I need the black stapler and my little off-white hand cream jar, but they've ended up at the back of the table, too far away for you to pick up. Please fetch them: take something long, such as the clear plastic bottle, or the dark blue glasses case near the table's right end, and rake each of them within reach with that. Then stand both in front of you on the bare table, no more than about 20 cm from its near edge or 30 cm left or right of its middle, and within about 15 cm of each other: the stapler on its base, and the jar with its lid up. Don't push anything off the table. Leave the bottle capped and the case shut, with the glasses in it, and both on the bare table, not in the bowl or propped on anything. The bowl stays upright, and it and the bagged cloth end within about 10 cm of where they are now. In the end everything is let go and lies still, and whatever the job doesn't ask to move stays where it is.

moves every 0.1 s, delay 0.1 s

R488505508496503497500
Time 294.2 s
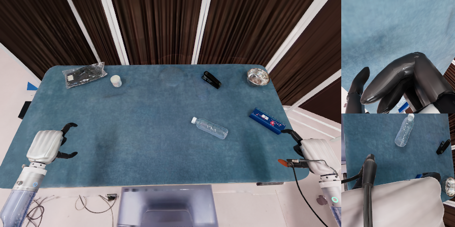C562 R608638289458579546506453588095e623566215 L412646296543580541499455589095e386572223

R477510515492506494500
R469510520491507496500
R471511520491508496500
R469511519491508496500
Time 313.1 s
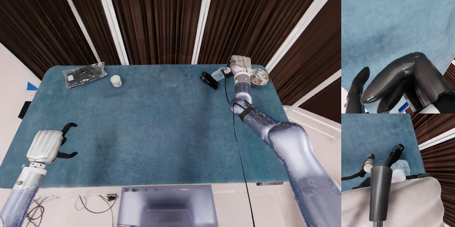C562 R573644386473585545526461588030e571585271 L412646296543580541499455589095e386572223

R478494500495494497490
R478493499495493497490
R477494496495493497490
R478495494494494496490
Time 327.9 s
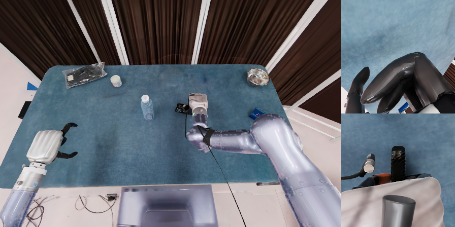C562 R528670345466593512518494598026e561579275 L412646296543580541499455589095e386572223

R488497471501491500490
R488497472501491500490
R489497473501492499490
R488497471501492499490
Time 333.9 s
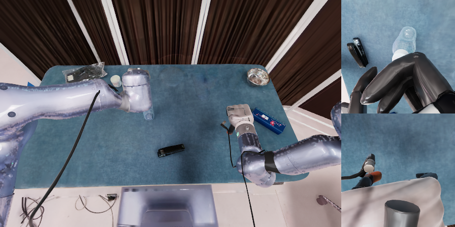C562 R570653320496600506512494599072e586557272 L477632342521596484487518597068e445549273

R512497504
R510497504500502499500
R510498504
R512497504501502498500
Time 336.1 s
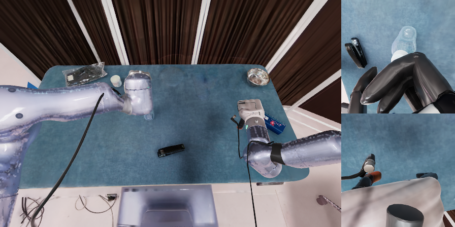C562 R581651324501600507519493598072e588554270 L478636342521596485488518598068e445551273

L499514500
L498511500
L498506500500499500460
L498503500500499500460
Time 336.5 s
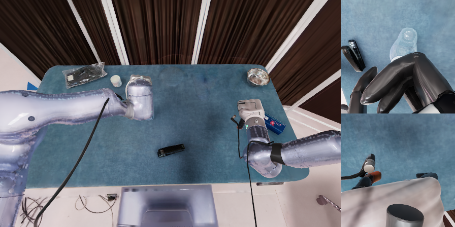C562 R581651324501600507519493598072e588554270 L478641341521596484488519597056e446554274

L498501500500500500460
L498501501500500500473
L498501501500500500473
L498501501500500500473
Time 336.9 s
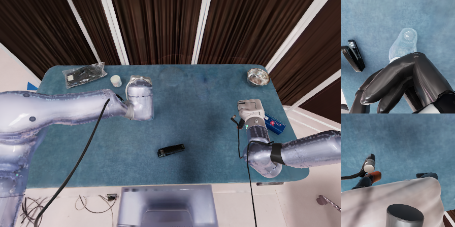C562 R581651324501600507519493598072e588554270 L478641341521596484487519597031e446554274

L496489503501500500490
L492478506502500500490
L485480516507501501490
L479490522509501501490
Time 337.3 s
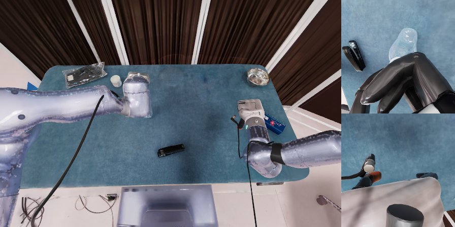C562 R581651324501600507519493598072e588554270 L476636344521597487488516598031e444552273

L475498523509502501490
L475498524510501501490
L475498523510501502490
L476498522509502502490
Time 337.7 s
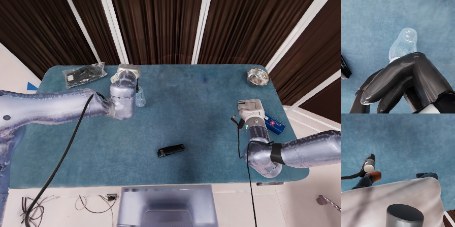C562 R581651324501600507519493598072e588554270 L466634353519598501489502599031e437553273

L476498523509502501490
L475498524510502501490
L475498523510501502490
L476500522509502502490
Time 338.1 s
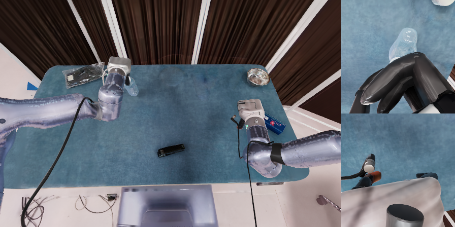C562 R581651324501600507519493598072e588554270 L456633362517597514491487599031e432557272

L476500523509502501490
L474500523509501501490
L475500522509501502490
L476500522509501502490
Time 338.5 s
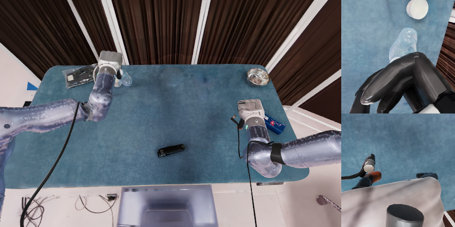C562 R581651324501600507519493598072e588554270 L446632372516595527494473596031e428563271

L485502513505501501490
L486502511504501501490
L488499514506501501490
L484499514506500501490
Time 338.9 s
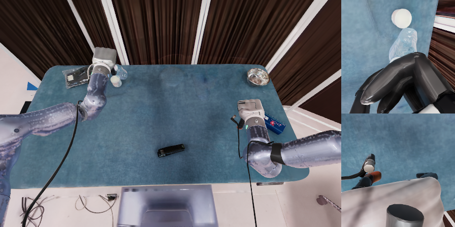C562 R581651324501600507519493598072e588554270 L440631378515592536496465593031e427569270

L492501508503501500490
L493501506502501500490
L493500507503500500490
L492500507503500501490
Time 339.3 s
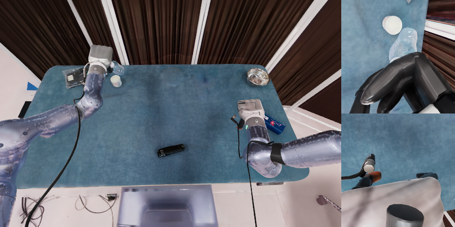C562 R581651324501600507519493598073e588554270 L436631382514590540497459591031e427573269

L494501506
L495501505502500500490
L495500505503500500490
L495501504
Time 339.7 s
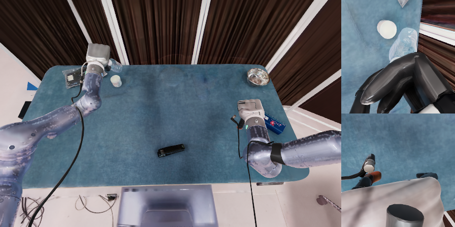C562 R581651324501600507519493598073e588554270 L433631384514589544498456590031e428576269

L494500504501500501490
L497500503
hold
L502501500
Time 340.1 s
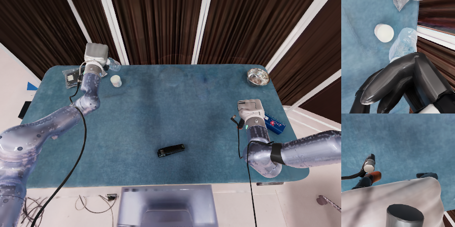C562 R581651324501600507519493598073e588554270 L431631385513588545498455589031e429578269

L503500500
L502500500
hold
hold
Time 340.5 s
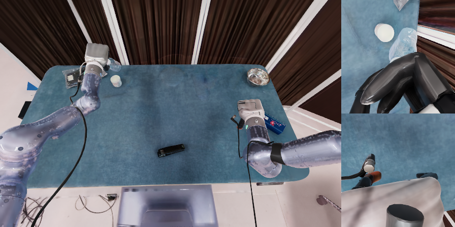C562 R581651324501600507519493598073e588554270 L431631385513588545498455589031e430579269

hold
L501507500501500499490
L501514500501500498490
L500519499500499498490
L499519500
L496509498493499499490
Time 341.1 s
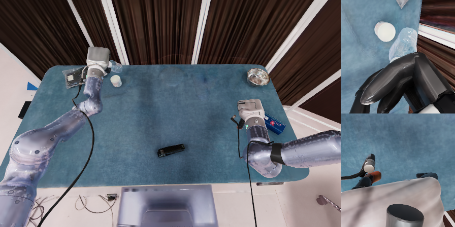C562 R581651324501600507519493598073e588554270 L432636386516587546496454588031e432582268

L491500496486499500490
L490488494488498496490
L491488491491498496490
L493497488493498497490
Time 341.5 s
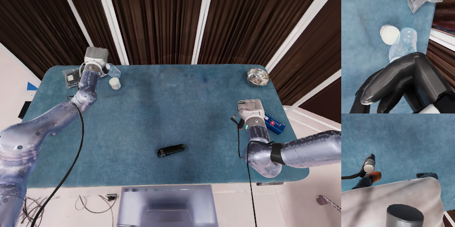C562 R581651324501600507519493598073e588554270 L429636383516593533494468595031e429576269

L491502487495498499490
L492507486495499499490
L492508486494499499490
L493506485494499500490
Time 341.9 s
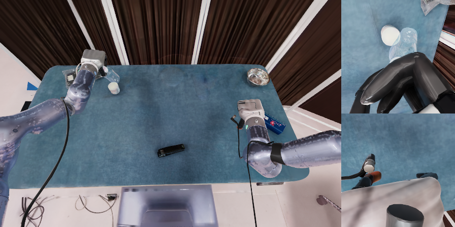C562 R581651324501600507519493598073e588554270 L427637378518595525492476597031e424570269

L495504484494499499490
L496501484493499499490
L496500484493499500490
L499497482496500500490
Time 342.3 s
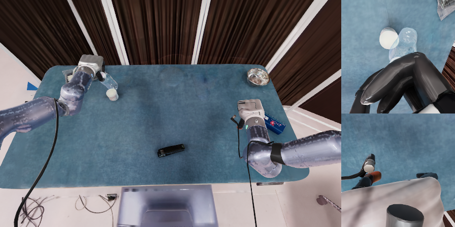C562 R581651324501600507519493598073e588554270 L426639371518597516490485598031e421564268

L499497479497500499490
L497499479
L497499482
L498499484
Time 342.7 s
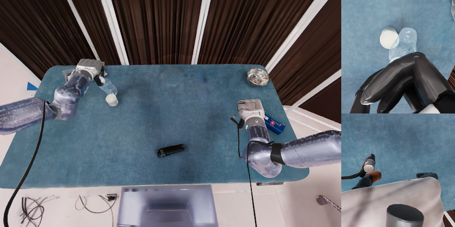C562 R581651324501600507519493598073e588554270 L426639364519597513490489599031e418558266

L498499491
L497499493
L498499493501499500490
L498500492
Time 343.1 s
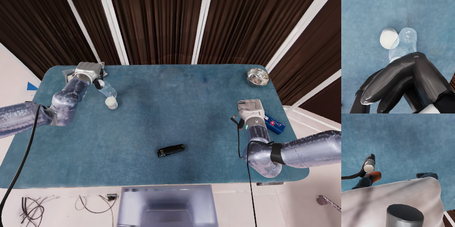C562 R581651324501600507519493598073e588554270 L426639360519597513490489599031e415556264

L498500492
L498499492
L498499493
L499499495
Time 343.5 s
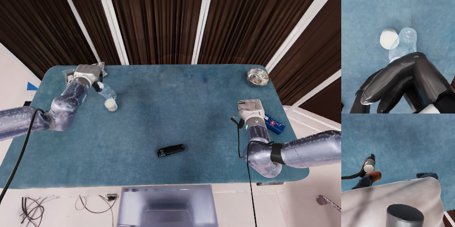C562 R581651324501600507519493598073e588554270 L426639357519597513490489599031e413556263

L498499497
L498499499
L498499500
hold
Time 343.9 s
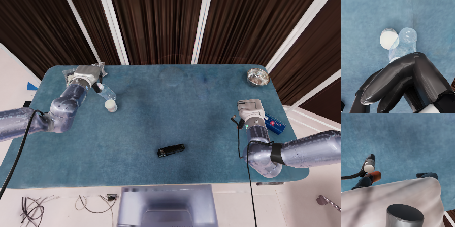C562 R581651324501600507519493598073e588554270 L426639356519597513490488599031e413555263

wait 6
L499486502
L499471504
L496463506500498500490
L494464505499497500490
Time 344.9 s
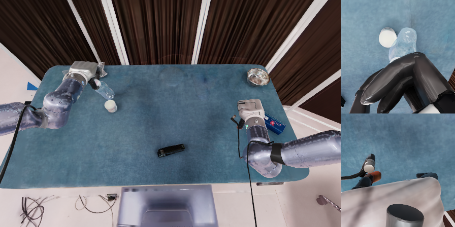C562 R581651324501600507519493598073e588554270 L425632356519597513488489599031e413550262

L482481500496492499490
L472497496494488498490
L466507493492485498490
L467507494493485497490
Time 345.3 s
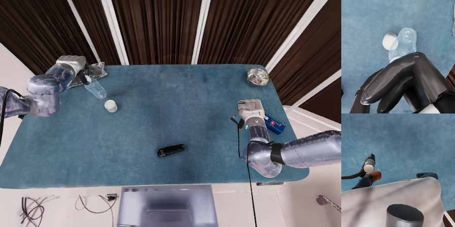C562 R581651324501600507519493598073e588554270 L416627355519598509475497597031e415542262

L469507495494486497490
L468510494493486497490
L469509494493485497490
L471508495494485497490
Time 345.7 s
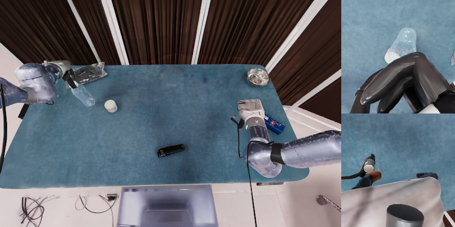C562 R581651324501600507519493598073e588554270 L402630351522598502456508589031e418543263

L482505497497491498490
L486508498497493498490
L485510497496493498490
L485510497497492498490
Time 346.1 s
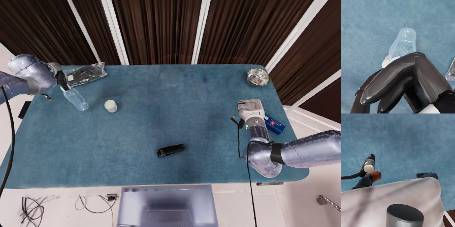C562 R581651324501600507519493598073e588554270 L394633349524597499445515582031e419547265

L490508498498495499490
L497509499
L500510500
L500510500
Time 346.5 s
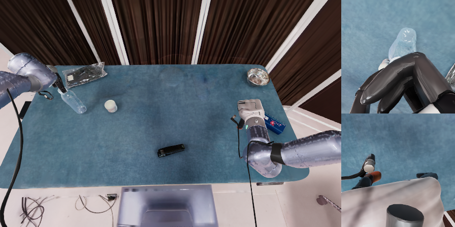C562 R581651324501600507519493598073e588554270 L390636348526597498440517578031e419552267

L500508500
L500508500
L499508500
L499508500500499500490
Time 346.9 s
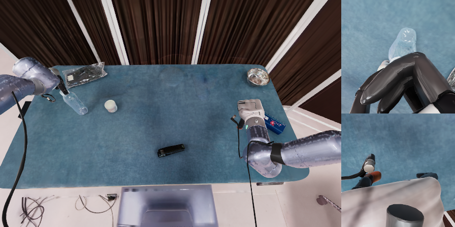C562 R581651324501600507519493598073e588554270 L390639348526597498440517578031e420554267

L499505500
L500502500
hold
hold
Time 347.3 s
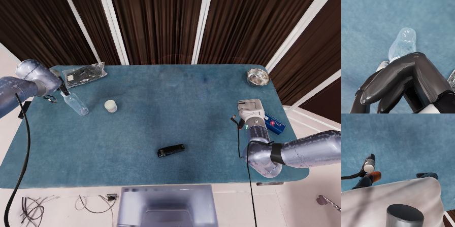C562 R581651324501600507519493598073e588554270 L390641348526597499439517577031e420555267

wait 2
L500501500500501500523
L500500500500500500523
L500500500500500500519
L500500500500500500506
hold
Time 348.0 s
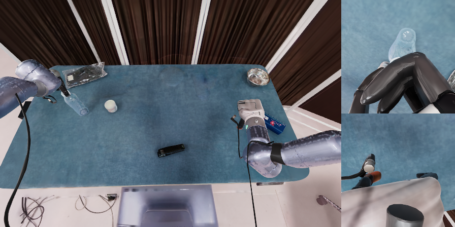C562 R581651324501600507519493598073e588554270 L390641348526597499439517577042e420555267

hold
hold
L501485501500501500514
L501471501500501500514
L513476503504505502513
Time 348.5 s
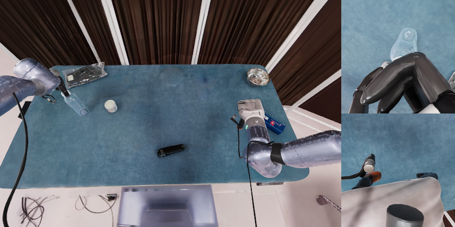C562 R581651324501600507519493598073e588554270 L390638348526597497440518578050e419554267

L525492504507509503508
L533510501505514505505
L532515501506514506500
L532519500506514506500
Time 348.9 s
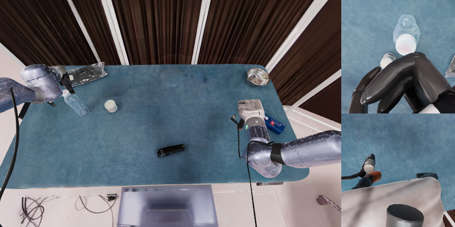C562 R581651324501600507519493598073e588554270 L399636350522597505448507585056e419547265

L532521500505514506500
L529523500505513505506
L528525499505512505506
L526528499505511504509
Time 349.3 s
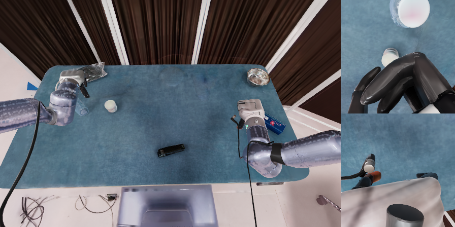C562 R581651324501600507519493598073e588554270 L412643352516598511465496594058e420552267

L525530500505510503508
L514520499502505502506
L511518499502503502510
L510517502503504502509
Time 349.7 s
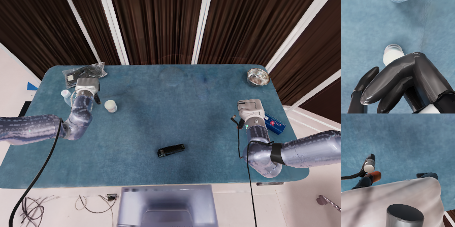C562 R581651324501600507519493598073e588554270 L420652352514598514476489596064e420562268

L512521499502505501506
L505513499
L503510500501501501510
L503509501502501502510
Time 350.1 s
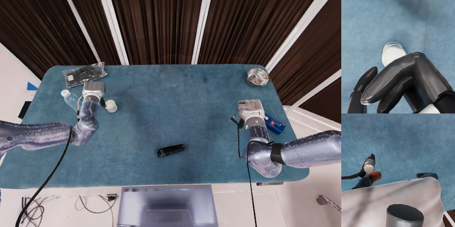C562 R581651324501600507519493598073e588554270 L424658353513598516481486597070e422569268

L505511500502502501506
L504509499
L502508500501501501500
L502507500
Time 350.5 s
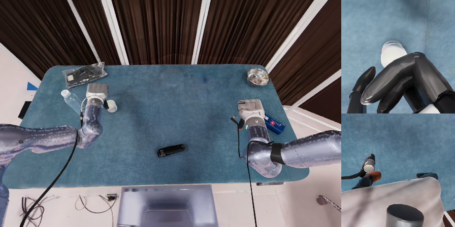C562 R581651324501600507519493598073e588554270 L426662353512598518484484597075e423573268

L502507500501501501500
L502506500
L501504500500501501500
L500502500
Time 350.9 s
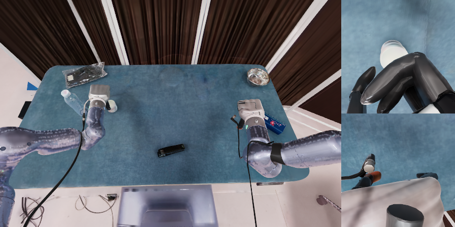C562 R581651324501600507519493598073e588554270 L427664353511598519485483597075e424576268

hold
hold
hold
L498511498
L498521497
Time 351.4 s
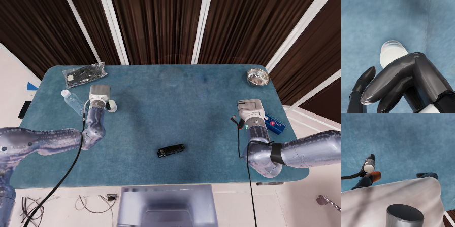C562 R581651324501600507519493598073e588554270 L427665353511598519486483597075e425577267

L498526495
L499524496
L499518497
L500514498
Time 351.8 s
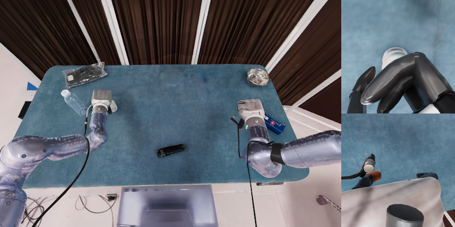C562 R581651324501600507519493598073e588554270 L427673352511598519486483597075e427584266

L500507500501500499460
L500503499500500499460
L499501499500500500460
L499500499500499500460
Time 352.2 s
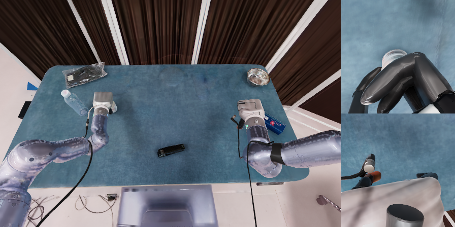C562 R581651324501600507519493598073e588554270 L427676352512597519486482597052e428587265

L499500500500499500460
L500500500500500500460
L504488496500501500490
L507476493500503500490
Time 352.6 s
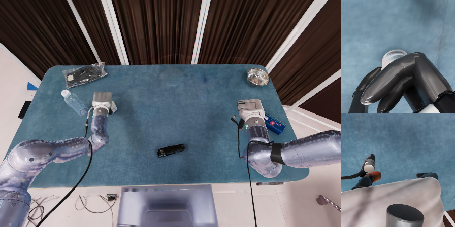C562 R581651324501600507519493598073e588554270 L427676351512598519486483598052e427586265

L512478487501505500490
L517488480501508500490
L522499473500509500490
L519499473500509501490
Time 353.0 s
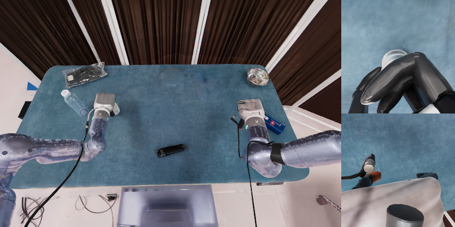C562 R581651324501600507519493598073e588554270 L434670344514598517495483598052e422580265

L521498474501509500490
L521498473501508500490
L520499473500508500490
L521499473500509500490
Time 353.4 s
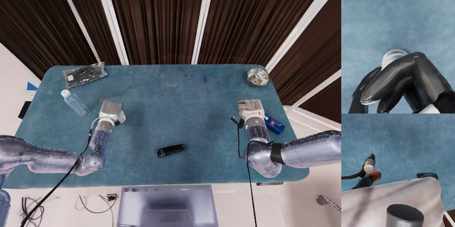C562 R581651324501600507519493598074e588554270 L443670333516597516508483598052e420579264

L520499474501509500490
L520499474501509500490
L521500473500509500490
L522500472500509500490
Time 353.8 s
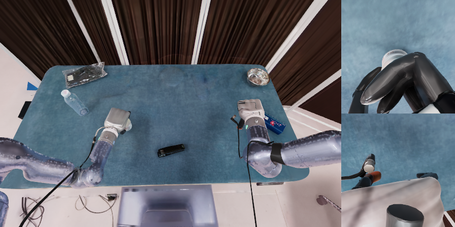C562 R581651324501600507519493598074e588554270 L452670323518597514521482596052e419580263

L522499472500509500490
L522499472500509500490
L522500473500509500490
L522500473500509500490
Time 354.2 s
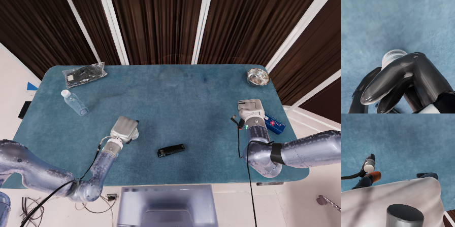C562 R581651324501600507519493598074e588554270 L462670312519597511533483593052e419582263

L522500473500509500490
L522500474500508500490
L514500483500505500490
L512500486500504499490
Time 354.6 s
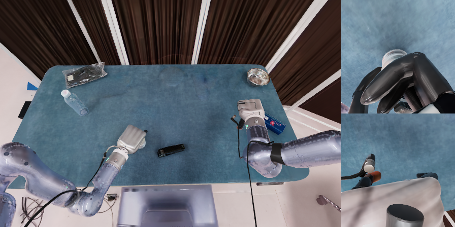C562 R581651324501600507519493598074e588554270 L471670302520598509544483588052e420585262

L511499487501504500490
L512500485500505500490
L509500489500504500490
L504504495
